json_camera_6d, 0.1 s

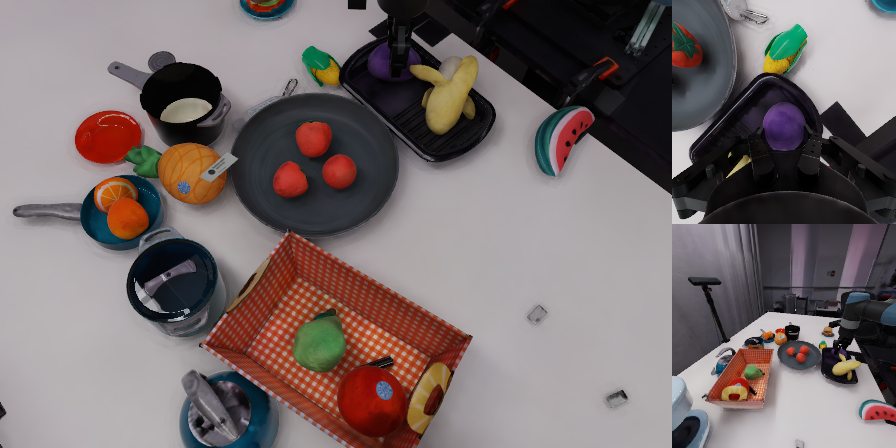R 95 -271 917, 0 45 89, 4 -89 45, 54. Camera 753, 0 -45 -89
{"arm": {"position": [0.095, -0.271, 0.917], "rotation": [-0.999, -0.034, 0.019, 0.039, -0.892, 0.450], "gripper": 0.054}}

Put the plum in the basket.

{"arm": {"position": [0.091, -0.295, 0.890], "rotation": [-0.999, -0.035, 0.017, 0.039, -0.892, 0.450], "gripper": 0.014}}
